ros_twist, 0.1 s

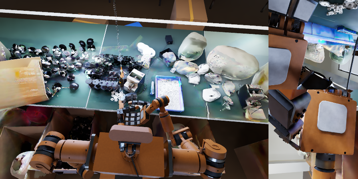R 398 47 132, 13 94 33, 75 -31 58, 114, tips -130 -32 146, -226 -161 107, -204 -194 104, -175 -220 94. L 426 -15 145, 1 -99 15, 63 -10 -77, 111, tips -133 43 140, -205 168 110, -179 197 109, -151 222 98. Camera -100 -12 1269, 52 2 -86, 8 -100 2

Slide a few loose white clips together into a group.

right_twist: {linear: {x: -0.006, y: 0.007, z: -0.035}, angular: {x: -0.06, y: 0.09, z: -0.09}}
right_gripper: {position: 0.114}
right_thumb: {thumb_x: 0.000, thumb_y: 0.000, thumb_z: 0.000}
right_index: {index_x: 0.000, index_y: 0.000, index_z: 0.000}
right_middle: {middle_x: 0.000, middle_y: 0.000, middle_z: 0.000}
right_ring: {ring_x: 0.000, ring_y: 0.000, ring_z: 0.000}
left_twist: {linear: {x: 0.000, y: 0.000, z: 0.000}, angular: {x: 0.00, y: 0.00, z: 0.00}}
left_gripper: {position: 0.111}
left_thumb: {thumb_x: 0.000, thumb_y: 0.000, thumb_z: 0.000}
left_index: {index_x: 0.000, index_y: 0.000, index_z: 0.000}
left_middle: {middle_x: 0.000, middle_y: 0.000, middle_z: 0.000}
left_ring: {ring_x: 0.000, ring_y: 0.000, ring_z: 0.000}
